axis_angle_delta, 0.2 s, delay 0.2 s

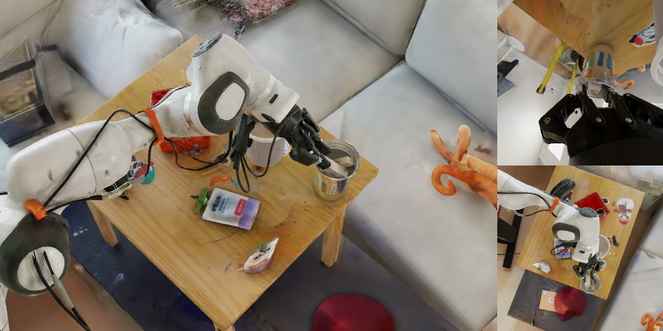R 749 -201 132, 16 -69 -70, 86 45 -25, 36. Camera 134 -441 1180, 42 29 -86, 57 -82 0

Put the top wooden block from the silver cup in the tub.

position: 0.0 -0.3 -0.1; rotation: 0.20 0.02 0.98 0.4; gripper: 0.0
